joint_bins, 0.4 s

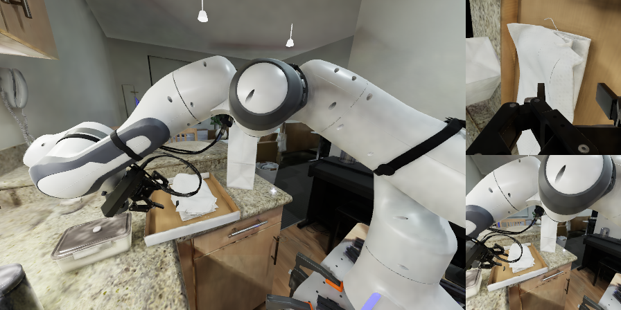R joints 35 57 18 -59 -46 75 56, 545 332 95, 1 -75 -66, 0 66 -75, 60. Camera 11 433 418, 77 -57 -29, -59 -80 2

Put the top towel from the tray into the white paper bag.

123 124 129 114 128 136 130 169
